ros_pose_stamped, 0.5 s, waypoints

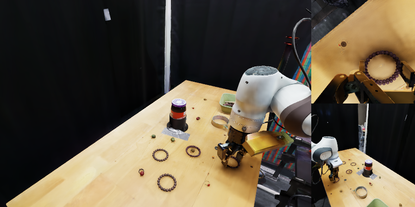R 395 174 9, 0 0 -100, 57 82 0, 59. Camera 357 658 484, 55 -67 -50, -78 -63 -1
pose: {position: {x: 0.3950, y: 0.1740, z: 0.0086}, orientation: {x: 0.298, y: 0.955, z: -0.002, w: 0.002}}
gripper: {position: 0.0593}

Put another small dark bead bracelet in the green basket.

pose: {position: {x: 0.4107, y: 0.1291, z: 0.0577}, orientation: {x: 0.298, y: 0.955, z: 0.000, w: 0.003}}
gripper: {position: 0.0191}
